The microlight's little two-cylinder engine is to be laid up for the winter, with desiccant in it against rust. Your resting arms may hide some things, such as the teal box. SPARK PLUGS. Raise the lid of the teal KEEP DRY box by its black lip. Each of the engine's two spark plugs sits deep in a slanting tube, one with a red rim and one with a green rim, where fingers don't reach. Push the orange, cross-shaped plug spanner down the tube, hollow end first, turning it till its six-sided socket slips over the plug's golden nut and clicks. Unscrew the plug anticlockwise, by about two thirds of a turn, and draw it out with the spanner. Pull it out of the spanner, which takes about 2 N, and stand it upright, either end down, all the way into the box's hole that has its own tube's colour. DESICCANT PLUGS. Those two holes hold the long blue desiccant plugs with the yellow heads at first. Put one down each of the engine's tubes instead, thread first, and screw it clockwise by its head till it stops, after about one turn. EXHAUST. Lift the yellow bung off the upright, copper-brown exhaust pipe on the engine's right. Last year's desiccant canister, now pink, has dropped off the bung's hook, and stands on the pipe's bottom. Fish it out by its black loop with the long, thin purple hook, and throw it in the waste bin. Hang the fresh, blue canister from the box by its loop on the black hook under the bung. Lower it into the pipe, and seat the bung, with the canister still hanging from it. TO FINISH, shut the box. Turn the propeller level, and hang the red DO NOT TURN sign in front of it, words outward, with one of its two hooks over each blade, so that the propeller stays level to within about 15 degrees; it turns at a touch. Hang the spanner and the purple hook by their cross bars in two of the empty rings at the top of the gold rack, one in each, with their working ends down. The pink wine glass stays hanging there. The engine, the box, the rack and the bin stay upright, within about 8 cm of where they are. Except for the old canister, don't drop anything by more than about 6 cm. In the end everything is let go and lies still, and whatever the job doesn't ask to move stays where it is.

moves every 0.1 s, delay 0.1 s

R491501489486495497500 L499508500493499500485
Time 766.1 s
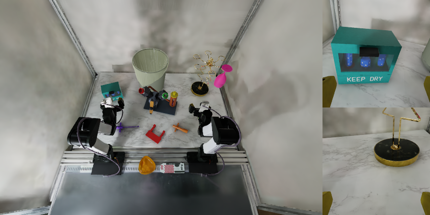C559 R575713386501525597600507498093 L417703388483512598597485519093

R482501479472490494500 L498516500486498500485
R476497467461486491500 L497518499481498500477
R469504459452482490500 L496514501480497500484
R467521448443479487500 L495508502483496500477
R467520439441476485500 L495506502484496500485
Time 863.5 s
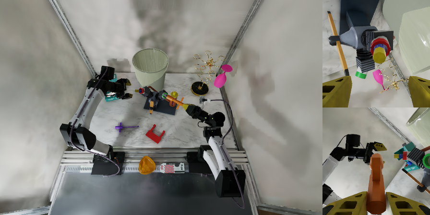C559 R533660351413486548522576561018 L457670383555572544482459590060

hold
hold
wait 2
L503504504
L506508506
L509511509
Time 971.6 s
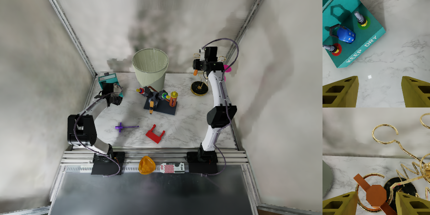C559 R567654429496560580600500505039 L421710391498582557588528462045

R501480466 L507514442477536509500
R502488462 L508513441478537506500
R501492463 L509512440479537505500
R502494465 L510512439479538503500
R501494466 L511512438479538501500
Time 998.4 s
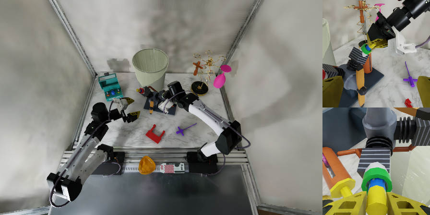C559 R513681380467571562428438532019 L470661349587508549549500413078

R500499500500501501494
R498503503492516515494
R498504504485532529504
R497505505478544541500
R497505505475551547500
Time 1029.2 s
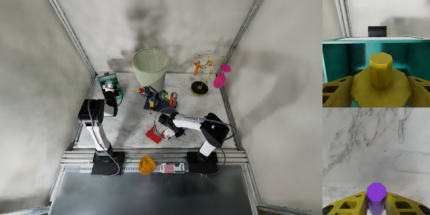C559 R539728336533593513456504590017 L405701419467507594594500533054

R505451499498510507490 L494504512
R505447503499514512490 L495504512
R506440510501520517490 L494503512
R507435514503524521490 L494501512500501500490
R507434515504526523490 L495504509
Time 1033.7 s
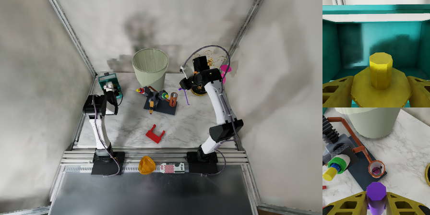C559 R536659389461579548578500562017 L402711425467508594594500533054

R477463522523486520490 L502497497
R477460521525486520490 L502495497
R479461519525486519490 L502494496
R480461518525486518490 L503494495
R482459519525486518490 L503494495
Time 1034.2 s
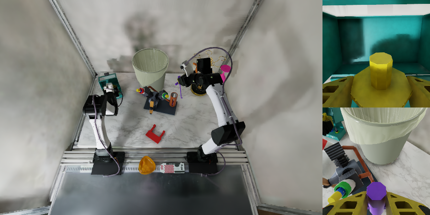C559 R530653396441557557571502571017 L402712424467508594594500533054

R486470516523488516490 L503495495
R490481512520490515490 L504495495
R493492505516493512490 L504495494
R496494502513495510490 L504495494
R498493500513497509490 L503495494
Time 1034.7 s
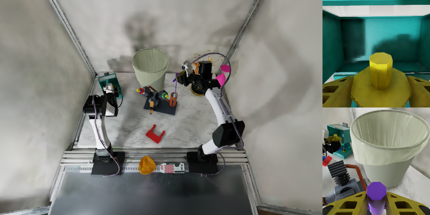C559 R527654400430540559564500577017 L402711423467507594594500533054

R499492499512497509490 L503495494
R501500498509498507490 L504496494
R502507497505499506490 L504497494
R502502497504499504490 L504497495
R501494498504499504490 L504496496
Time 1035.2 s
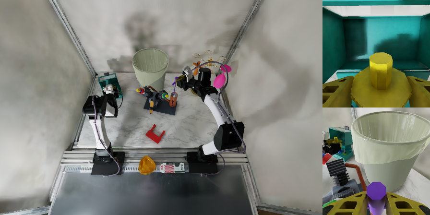C559 R528661399427533560564501577017 L402711421467507594594500533054

R500486500506499503490 L504497497
R500486499505499503490 L504497497
R500488499504499503490 L505497498
R500490498503499502490 L505497499
R500492499503499502490 L503497500
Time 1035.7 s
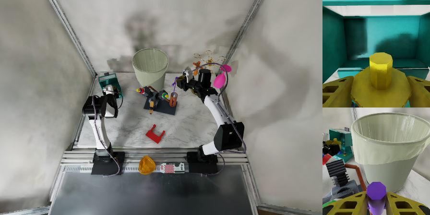C559 R528660399427531561564500577017 L403711421468507594595500532054

R500495499 L500496500
L499497500
L499497500
L500496501
L500496501
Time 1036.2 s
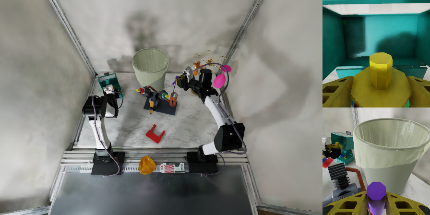C559 R528658399425528561563499578017 L404711420467509594594500533054

L500497501
L500497501
L500496501
L500497501
L500497501
L500497501
L500497501
L500497501
L500497501
L500497501
L500497501
L500497501
L500497501
R501506500 L500494501
R501511500500500501490 L500492501
R501515500 L500490501
R501512500503500502490 L500490502
R500508500504499503490 L500493502
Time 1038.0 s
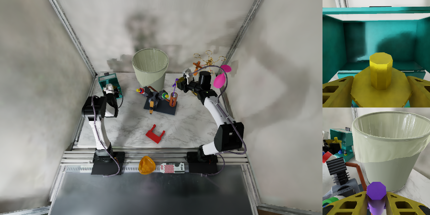C559 R528665398426530560563501577018 L404708420467506594594500533054

R499506500505499503490 L500495502
R497503501506499503490 L500495502
R496502501506499503490 L500494502
R495503501505499503490 L499492502
R494504501505499503490 L499491503
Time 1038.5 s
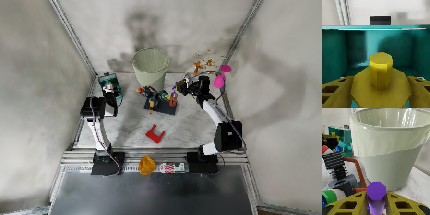C559 R529670398426527561564501577018 L404705420467506594594500533054

R493505501504499502490 L499491503
R493505502503499502490 L499492503
R494505503503499502490 L499493503
R493507503 L499493504
R493510503 L499492504
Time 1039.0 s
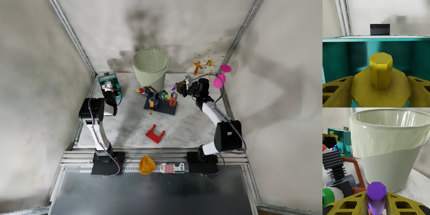C559 R529672398426523563564499577018 L404702420467507594594500533054

R492511503 L499491504
R492512504 L499493503
R492511504 L499495504
R492511503 L499498504
R492510503 L499498504
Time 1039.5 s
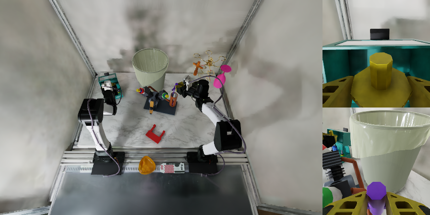C559 R529673398425521563564498577018 L404700420467507594594500533054

R492510502 L499498503
R492510502 L499498503
R494509502 L499498503
R496505502 L499498502
R498501501
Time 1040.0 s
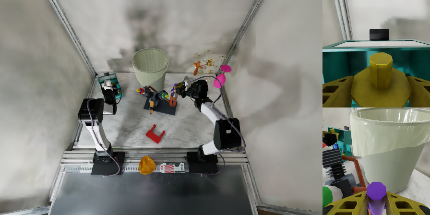C559 R527676398425522562563499577018 L404700421467508594594500533054

R498499501
R498499500
hold
hold
hold
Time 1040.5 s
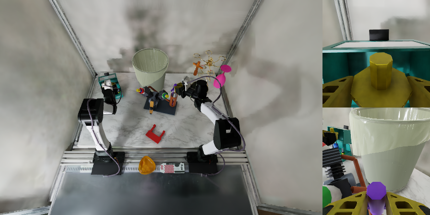C559 R527676399425523562564499577018 L404700421467508594594500533054

hold
R499501501 L503497491499500500490
R500504502500500501490 L506494483
R500507503499500500490 L507494475498500499490
R500509503498500500490 L510501470495500499490
R500509503 L511509470493500499490
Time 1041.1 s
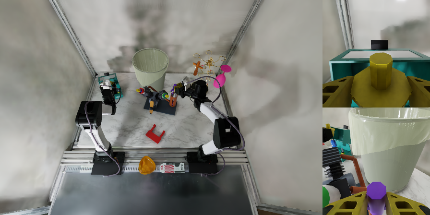C559 R526677399425523562564500577018 L405694418468505595595499532054

R501509503497500499490 L511513470491500499490
R502506502 L507517478492499499490
R502506502 L505517479492499498490
R502505502 L505518480493499498490
R502506502498500499490 L506518478492499498490
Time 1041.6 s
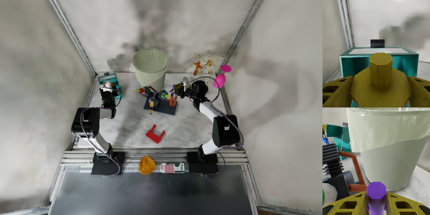C559 R526680400425524562564501577018 L408690410469507595595500531054

R502504501 L505517483494499499490
R502504501 L504516486494499499490
R503503501 L503519486494499499490
R503503501498500500490 L503519485493499499490
R503504501 L504516485494499498490
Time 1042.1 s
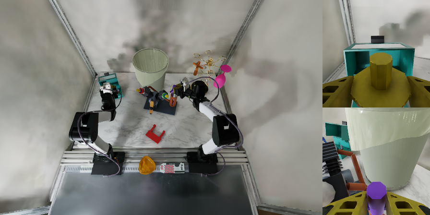C559 R526681401425525561564502577018 L409690405469509595595500531054

R503504501 L504516485494499498490
R503504501 L504517485494499498490
R503504501 L502520488494499499490
R503503501 L501521491494499499490
R503502500 L500521493494499499490
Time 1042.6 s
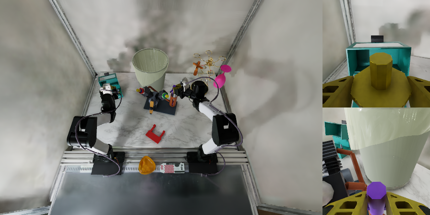C559 R526682401425525561564502577018 L410688402469510594595499531054

R503501500 L501520493495499499490
R503501500 L501519493495499499490
R503501500 L501519493495499499490
R502501500 L501515495496499499490
R502501500 L500510497
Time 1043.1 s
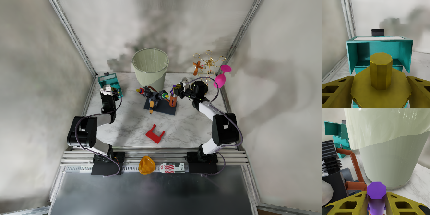C559 R526682401425525561564502577018 L411692401468514594595500532054

R502501500 L500505499
L500504500
L500503500
L500503500
L500503501
L500502501
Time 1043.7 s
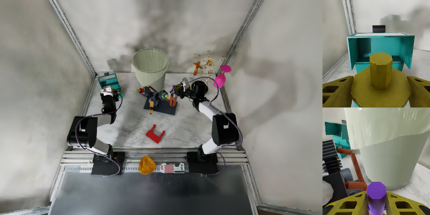C559 R526682401425525561564503577018 L410692400468515594595500533054

L500502501
L500502501
L500502501
L500502501
hold
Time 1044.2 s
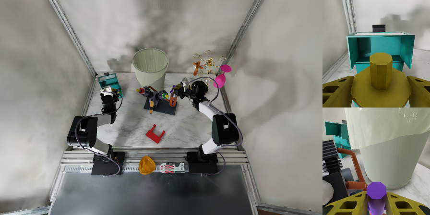C559 R526682401425525561563503577018 L410693401468515593595500533054

hold
hold
hold
hold
hold
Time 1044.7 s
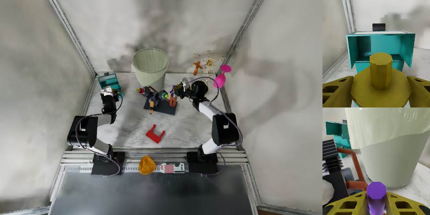C559 R526682401424525560563503578018 L410693401468515593595500533054

hold
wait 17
R502499499500500498490
R504499498
R505499496500500496490
R507499495501500495490
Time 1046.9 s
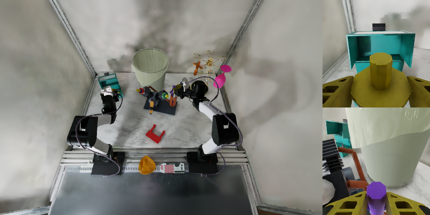C559 R526683400424527560563504578018 L410693401468515593595500533054

R508497494502500495490
R509494493504500495490
R508494493503500496490
R506494494503500497490
R505494495503500498490
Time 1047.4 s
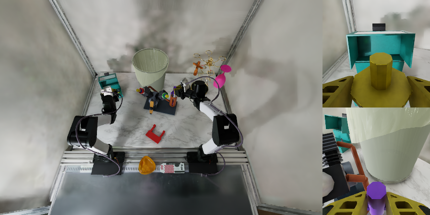C559 R527684400425530559563502578018 L410693401468515593595500533054

R504494495503500498490
R504494495503500498490
R504494495502500498490
R504495496
R502496497
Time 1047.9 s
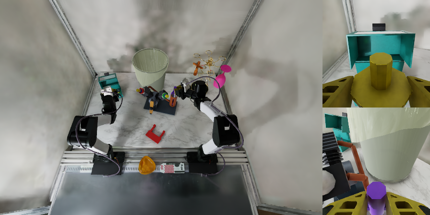C559 R528683399426530559563501578018 L410693401468515593595500533054

R501499498
hold
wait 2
R499497500
R499494500
R498490501499500499490
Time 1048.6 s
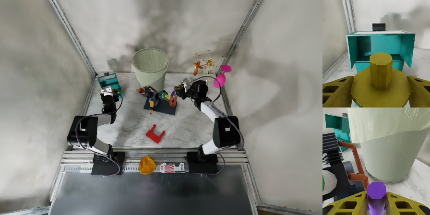C559 R528682398426530560562499578018 L410693401468515593595500533054

R498485502
R496480504500500499490
R494479505500501498490
R493481505
R493482505499501497490
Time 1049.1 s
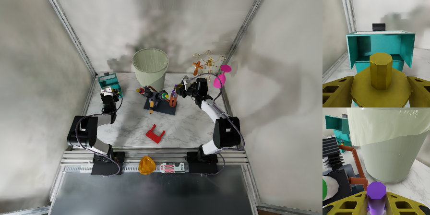C559 R528678399426532560563500578018 L410693401468515593595500533054

R492480503
R491477502
R493473501
R494470500
R494465500
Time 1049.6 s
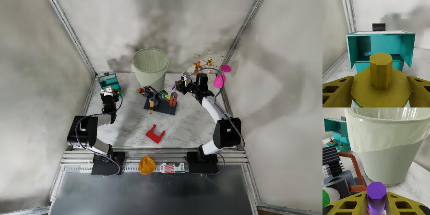C559 R528670401428535560564500577018 L410693401468515593595500533054

R494463499
R494464498
R494466497
R495467497
R495467497
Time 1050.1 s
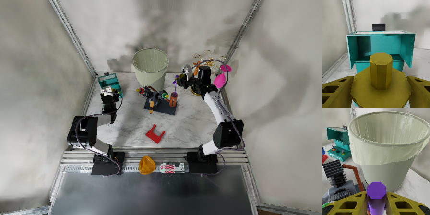C559 R528656401428534560564499577018 L410693401468515593595500533054

R494468497
R494471498
R494474500
R494477502497499499490
R494491504496499499490
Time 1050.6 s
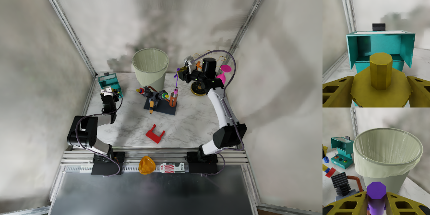C559 R528641399427531561564497577018 L410693401468515593595500533054

R493506506494499499490
R493516507494499498490
R493515508495499499490
R493510508497500499490
R493507507
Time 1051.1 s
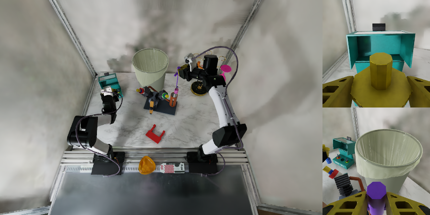C559 R528639399428534560563499577018 L410693401468515593595500533054

R494505507
R497502505
R499499502
R500498500
R500498500
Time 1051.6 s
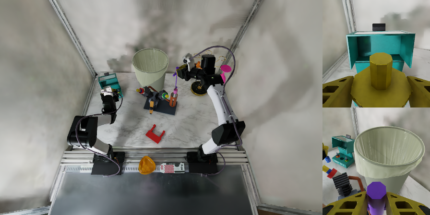C559 R526641401428535560563499577018 L410693401468515593595500533054

R500498499
R500498499
R499498499
R499498499
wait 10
R508495488501498502490
R516492475502497503490
R515492475502497503490
R520490468502496503490
R521491465502495504490
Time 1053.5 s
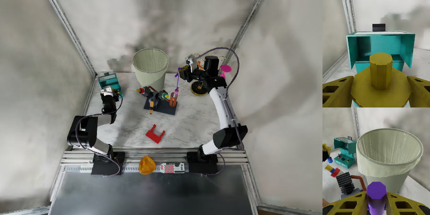C559 R530637395427531561563498577018 L410693401468515593595500533054

R526499463501499503490
R526503462501502503490
R520509461501505502490
R515515462501507502490
R505523465500508502490
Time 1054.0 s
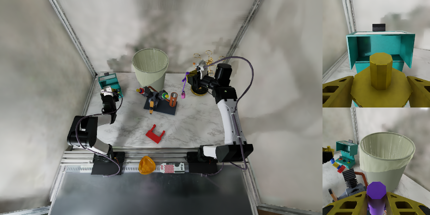C559 R538635382429527565567497574018 L410693401468515593595500533054

R499526470501510501490
R498522480501509501490
R494521481503510502490
R493520482506512503490
R495517488505510503490
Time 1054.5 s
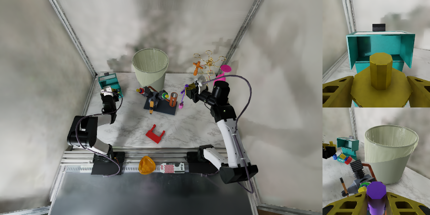C559 R535645366434526571573498569018 L410693401468515593595500533054

R494514490506510505490
R491514493508511507490
R490517494506509506490
R489518494506506505490
R490516497506506506490
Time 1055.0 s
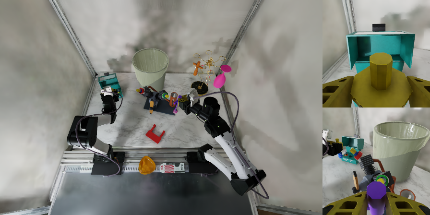C559 R528653358436521574575498566018 L410693401468515593595500533054

R484523493506504506490
R488517495505503505490
R492517497504503504490
R493519497504501503490
R489529491503498502490
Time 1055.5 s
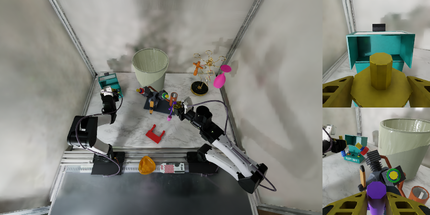C559 R521664354434518573574499568018 L410693401468515593595500533054

R491525493
R496523498502500502490
R501520501503502504490
R502523503503502503490
R502523503503502502490
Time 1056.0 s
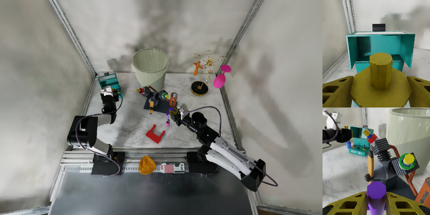C559 R518675351431520570571499570018 L410693401468515593595500533054

R501512503504502503490
R500507504504502503490
R499508505504502503490
R500511505502502502490
R501513504
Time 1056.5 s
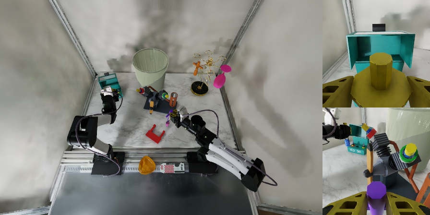C559 R518680351431518571572499570018 L410693401468515593595500533054

R501514503500501500490
R501514503
R501514503500501499490
R501515503500501499490
R502513502
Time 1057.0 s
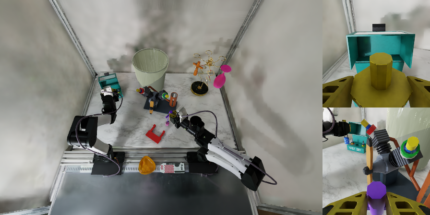C559 R518683351432519571572499570018 L410693401468515593595500533054

R502512502
R502510502
R502510502
R502510501
R502511501
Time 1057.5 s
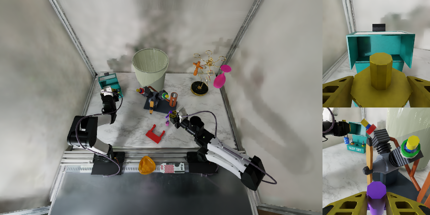C559 R518684351432518571572499570018 L410693401468515593595500533054

R502509501
R502505502
R502500502
hold
hold
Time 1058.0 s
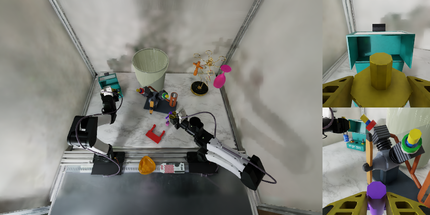C559 R518686351432519571572499570018 L410693401468515593595500533054

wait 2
R498501503499501498490
R496501505498501498490
R493500507498501497490
R491495509499500498490
R491494510498500498490
R491494510
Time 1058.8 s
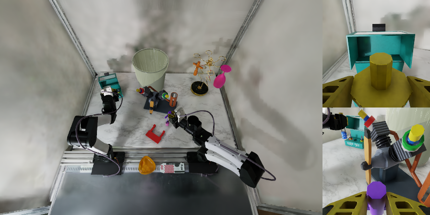C559 R517688353433522571572499569018 L410693401468515593595500533054

R490494509498500498490
R490494509
R489495509498500497490
R490496509498500497490
R490497509497500497490
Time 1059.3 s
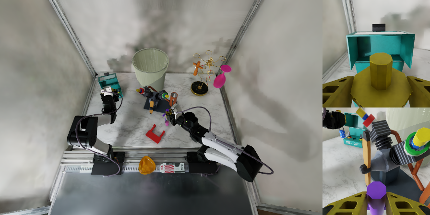C559 R513688357433526570572499569018 L410693401468515593595500533054

R491497509497500497490
R490497508497500497490
R491496507497500497490
R492496506498500497490
R493496507498500497490
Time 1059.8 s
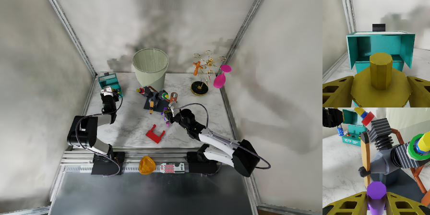C559 R510688361434529569572499569018 L410693401468515593595500533054

R493497507497500497490
R493497506497500497490
R494497504498500498490
R496498501
R498499501
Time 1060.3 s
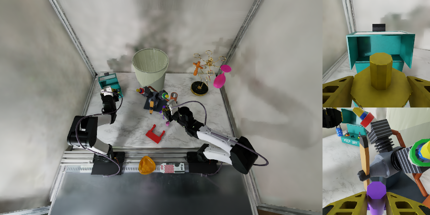C559 R508688363435531569572499569018 L410693401468515593595500533054

R498498501
R498498501
R498498501
R498498501
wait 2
R500502499
